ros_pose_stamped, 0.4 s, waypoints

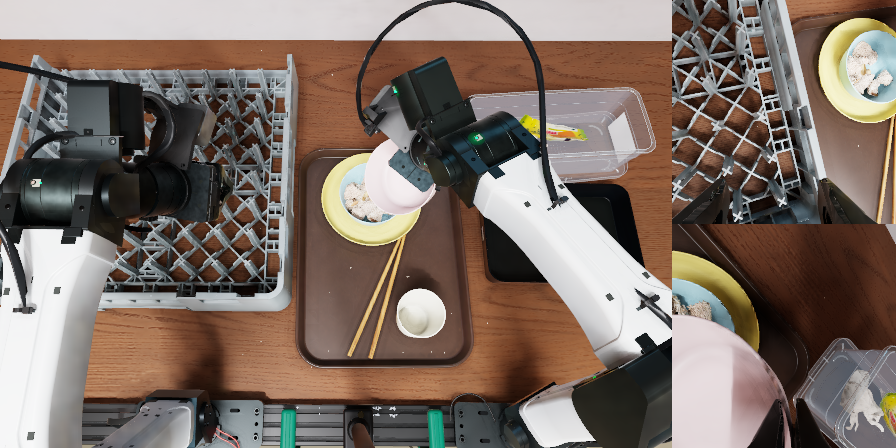R 401 -88 197, 54 2 -84, 66 -62 42, 5. L 307 200 250, 42 -28 -86, -23 -95 19, 42. Camera 63 33 793, 33 0 -94, 1 -100 0
right_pose: {position: {x: 0.4008, y: -0.0876, z: 0.1974}, orientation: {x: 0.862, y: 0.421, z: 0.258, w: 0.117}}
right_gripper: {position: 0.0052}
left_pose: {position: {x: 0.3068, y: 0.2000, z: 0.2503}, orientation: {x: 0.961, y: -0.092, z: 0.231, w: 0.121}}
left_gripper: {position: 0.0422}

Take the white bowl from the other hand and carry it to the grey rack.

right_pose: {position: {x: 0.3688, y: -0.0387, z: 0.1753}, orientation: {x: 0.935, y: 0.206, z: 0.273, w: -0.093}}
right_gripper: {position: 0.0000}
left_pose: {position: {x: 0.3088, y: 0.1247, z: 0.2448}, orientation: {x: 0.961, y: -0.092, z: 0.231, w: 0.123}}
left_gripper: {position: 0.0425}
